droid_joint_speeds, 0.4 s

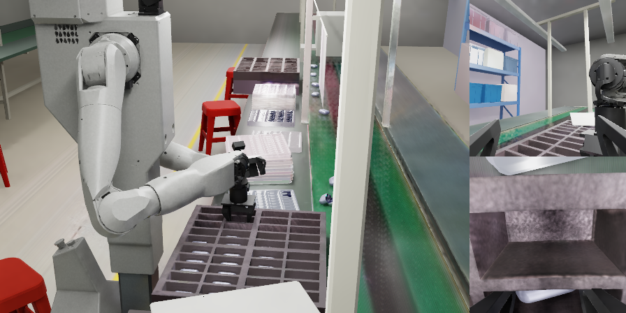R joints -9 -37 41 114 53 -51 89, 385 -113 46, 1 10 -99, 100 -7 1, 56. L joints -18 14 -10 -98 39 -32 60, 413 75 183, 42 -73 54, -87 -50 0, 84. Camera 547 -1749 877, -10 93 -34, 99 11 0

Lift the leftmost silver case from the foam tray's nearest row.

[-0.05, -0.06, -0.01, 0.12, 0.03, -0.06, 0.12, 0.43, 0.00, 0.00, 0.00, 0.00, 0.00, 0.00, 0.00, 0.07]
